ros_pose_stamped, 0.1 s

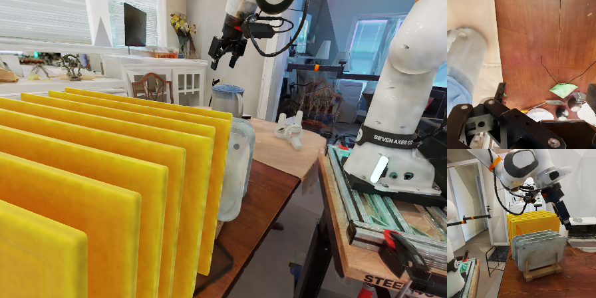R 506 -120 366, 31 -23 -92, 42 90 -8, 88. Camera 258 657 420, 25 -88 -41, -95 -30 7
pose: {position: {x: 0.5056, y: -0.1201, z: 0.3656}, orientation: {x: 0.205, y: 0.959, z: -0.082, w: 0.180}}
gripper: {position: 0.0881}

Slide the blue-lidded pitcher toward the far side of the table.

pose: {position: {x: 0.4654, y: -0.2341, z: 0.3197}, orientation: {x: 0.292, y: 0.925, z: -0.106, w: 0.220}}
